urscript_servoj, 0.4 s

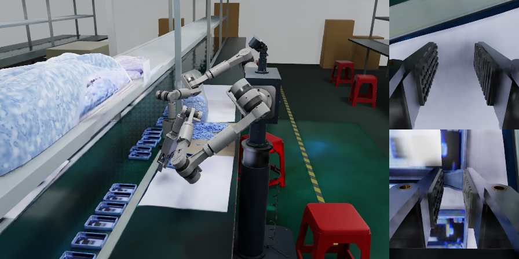R joints -19 106 48 -53 47 98 -7, 393 49 40, 0 -1 -100, 95 -32 0, 17. L joints 41 78 -42 -119 -38 105 -68, 410 220 59, 35 -11 -93, -31 -95 0, 32. Camera 36 1767 831, 13 -93 -34, -99 -14 0
servoj([-0.3401, 1.8535, 0.8447, -0.9266, 0.8177, 1.7177, -0.1213]) # right
rq_move(200) # right
servoj([0.7125, 1.3543, -0.7292, -2.0683, -0.6621, 1.8376, -1.1822]) # left
rq_move(154) # left

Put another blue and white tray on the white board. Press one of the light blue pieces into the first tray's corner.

servoj([-0.3455, 1.8618, 0.8416, -0.9243, 0.8093, 1.7097, -0.1162]) # right
rq_move(204) # right
rq_move(149) # left
